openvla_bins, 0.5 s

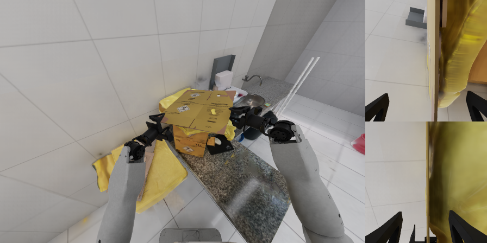R 247 -40 556, -63 -37 68, 14 81 57, 53. L -92 0 578, 49 -56 67, 14 81 57, 88. Base. Camera 830, 0 -72 -70

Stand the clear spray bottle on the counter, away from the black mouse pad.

154 150 110 137 138 119 157 108 150 101 128 128 128 255 128 128 128
